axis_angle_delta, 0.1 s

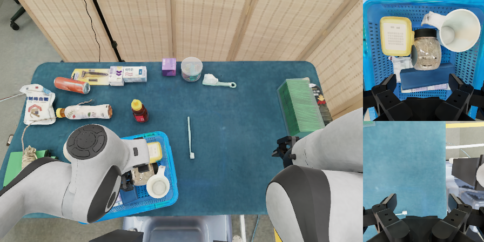R 330 -241 300, -1 -1 -100, -100 -4 1, 85. L 317 183 161, 1 1 -100, -94 -33 -1, 85. Camera 231 2 831, 38 4 -93, 10 -99 0

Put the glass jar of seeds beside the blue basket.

left position: -0.5 -1.0 -1.9; rotation: -0.62 0.39 0.68 1.3
